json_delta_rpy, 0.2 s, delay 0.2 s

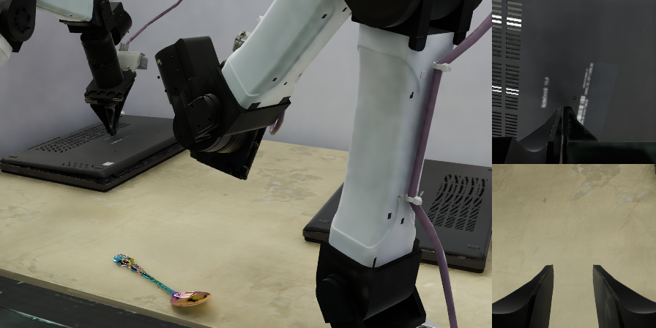R 263 -30 130, 94 14 -32, 5 -96 -28, 32. L 527 376 61, 41 7 -91, 14 -99 -1, 0. Camera -503 -410 418, 85 40 -33, 43 -90 0

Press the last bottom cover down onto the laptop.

{"left": {"position": {"x": -1.6, "y": 0.5, "z": -5.6}, "rotation": {"roll": -0.1, "pitch": 0.8, "yaw": 0.0}}}
